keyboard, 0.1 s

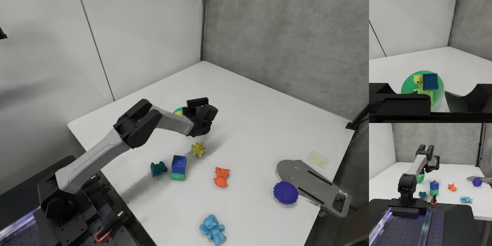R 46 617 699, -20 22 95, 97 -4 22, 74. Camera 731, 0 69 73, 100 0 0

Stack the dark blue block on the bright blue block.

> a1 r1 w9
